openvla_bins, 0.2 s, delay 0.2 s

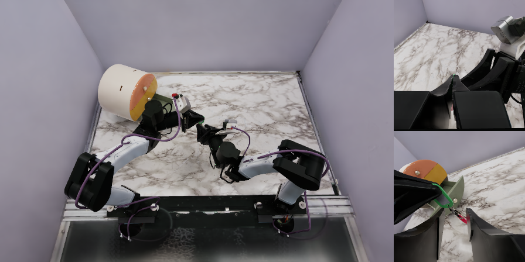R 28 -22 893, -28 -87 42, 83 1 56, 38. L 14 -55 847, 94 -27 19, 33 81 -49, 2. Camera 954, 0 -50 -87

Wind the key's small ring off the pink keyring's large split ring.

128 128 128 126 128 134 114 129 127 128 120 113 116 0
